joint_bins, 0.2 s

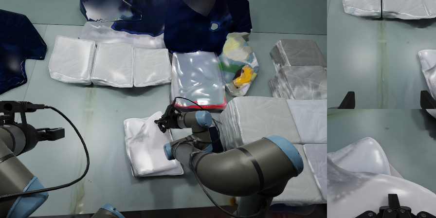R joints -73 -119 -123 4 122 -40, 566 -66 62, 29 65 -71, 91 -41 0, 0. L joints -46 -55 -109 -85 72 40, 379 313 435, 48 0 -88, 0 -100 1, 87. Camera 142 7 1051, 45 -10 -89, -5 -99 9

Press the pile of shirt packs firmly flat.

128 127 128 129 128 128 0 128 128 128 128 128 128 254
